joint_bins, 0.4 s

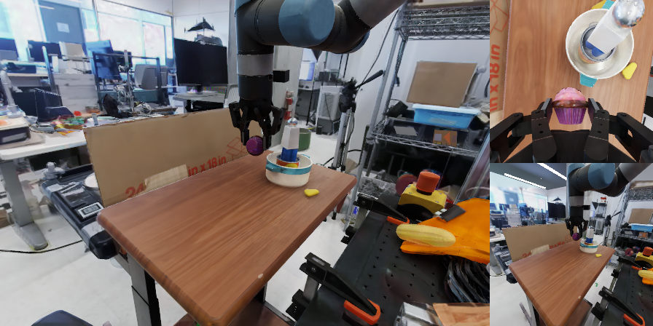R joints -191 -65 103 -130 -98 69, 603 -21 116, 1 -15 -99, -99 -17 2, 48. Camera 256 416 282, 60 -70 -38, -74 -67 7

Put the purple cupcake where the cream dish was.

133 137 121 125 127 131 24
